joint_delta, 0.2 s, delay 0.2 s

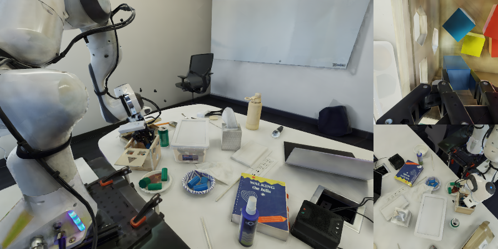R joints 48 42 -13 -125 -33 166 34, 443 298 93, 19 -18 -96, -57 78 -26, 29. Camera -3 -463 626, 63 64 -44, 71 -71 -3

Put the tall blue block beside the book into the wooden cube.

R500500500499500501500515
